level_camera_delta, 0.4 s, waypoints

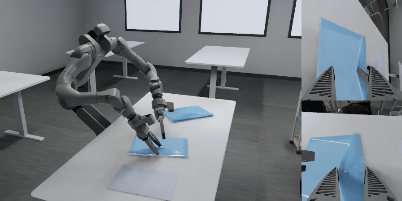R 42 812 1415, 59 80 -6, -16 4 -99, 81. L 77 782 1534, 12 68 -72, -10 -71 -69, 101. Camera 838, 0 34 94, 100 0 0

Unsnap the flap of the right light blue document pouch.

R498495503515500498489 L500504502501500500501
